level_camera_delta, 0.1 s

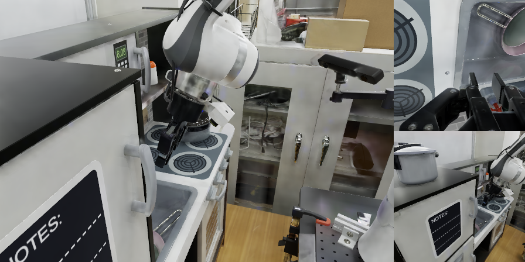R -80 390 605, -40 90 -19, -22 -29 -93, 25. Camera 464, 0 46 89, 100 0 0

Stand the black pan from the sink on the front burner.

R482549442497493499501
